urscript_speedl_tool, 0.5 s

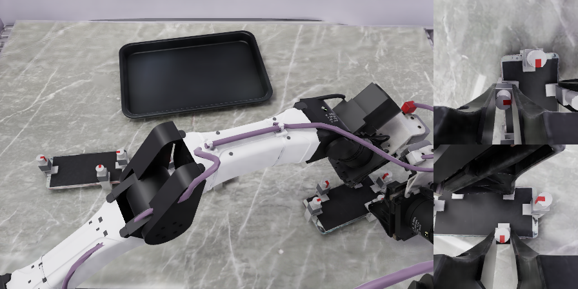R 293 662 325, -38 51 77, 91 4 42, 16. L 271 667 392, 62 76 21, 33 -2 -94, 18. Camera 711, 0 82 57, 100 0 0

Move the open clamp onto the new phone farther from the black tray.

speedl(in_tool([0.009, -0.003, 0.018, 0.02, 0.02, -0.01]), a=5) # right
rq_move(255) # right
speedl(in_tool([0.001, -0.001, 0.000, 0.01, -0.01, 0.01]), a=5) # left
rq_move(255) # left
